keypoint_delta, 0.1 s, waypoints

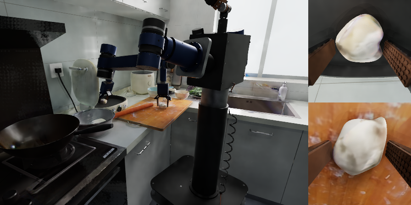R 67 456 1259, 0 100 1, 96 0 -26, 69. L -401 422 1284, -37 88 29, -61 0 -79, 65. Camera 490, 0 32 95, 100 0 0

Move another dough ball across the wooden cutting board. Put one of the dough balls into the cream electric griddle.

R500500500495500501504500498 L498501500497500496503500504
